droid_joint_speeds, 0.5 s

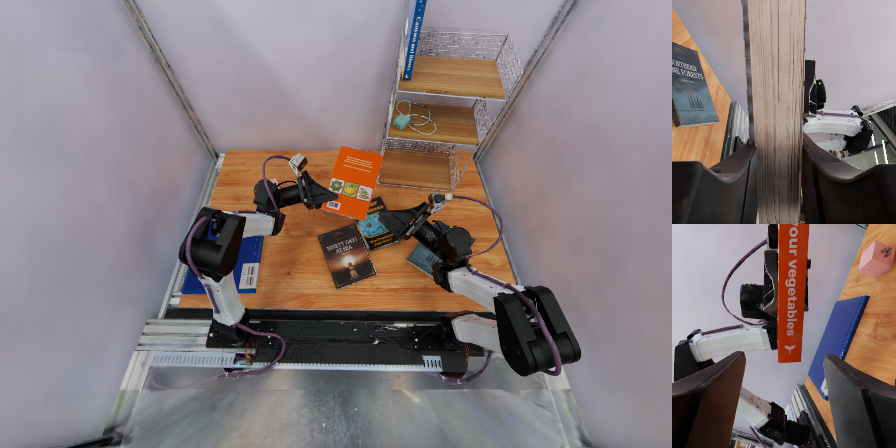R joints 14 72 17 65 -35 78, 282 -111 239, 64 75 17, 35 -9 -93, 58. L joints -16 109 53 75 61 -88, 347 31 243, 19 -97 17, -35 9 93, 21. Camera -114 11 864, 51 2 -86, 2 -100 -1

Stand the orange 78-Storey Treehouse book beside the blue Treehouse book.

[0.00, -0.01, 0.00, -0.01, 0.00, 0.00, 0.31, 0.00, 0.00, 0.00, 0.00, 0.00, 0.00, 1.00]
